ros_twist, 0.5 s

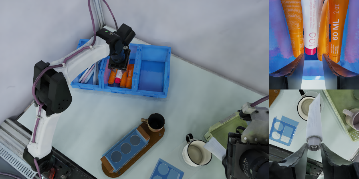R 300 -212 300, 43 18 -88, 44 -90 3, 23. L 492 275 86, 29 16 -94, 35 -94 -5, 31. Camera 149 -28 770, 38 24 -89, 52 -86 -2

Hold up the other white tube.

right_twist: {linear: {x: 0.000, y: 0.001, z: -0.003}, angular: {x: 0.00, y: 0.00, z: 0.01}}
right_gripper: {position: 0.000}
left_twist: {linear: {x: -0.001, y: 0.000, z: 0.001}, angular: {x: 0.00, y: 0.00, z: 0.00}}
left_gripper: {position: 0.031}
